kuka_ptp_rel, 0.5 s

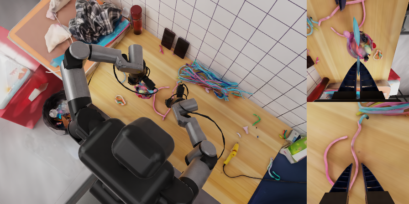R joints -61 -12 67 -57 127 -50 120, 427 81 19, 25 33 -91, 49 -85 -18, 27. L joints -77 77 -86 -104 -92 -65 -45, 360 285 160, 0 -1 -100, -100 1 0, 6. Camera 6 -101 1473, 23 18 -96, 64 -77 1

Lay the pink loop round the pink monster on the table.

R: PTP_REL {A1 -1.19, A2 -2.86, A3 -0.72, A4 -6.74, A5 0.48, A6 -4.08, A7 3.42}
R: GRIP(27.5)
L: GRIP(0.0)
